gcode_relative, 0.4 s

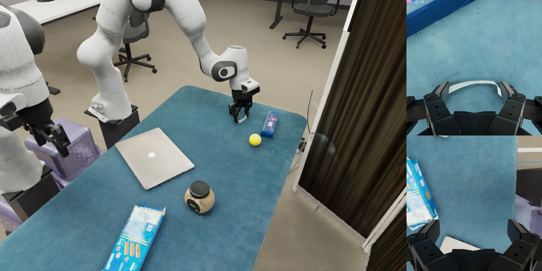R 333 -242 302, 0 1 -100, -100 0 0, 85. L 559 505 19, 20 -7 -98, -31 -95 0, 64. Camera 937 -493 782, -39 66 -64, 86 51 0

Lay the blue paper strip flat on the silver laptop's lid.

T2 G91 G1 X-1.5 Y-14.0 Z42.0 A-0.5 B7.0 C4.3 S64.0
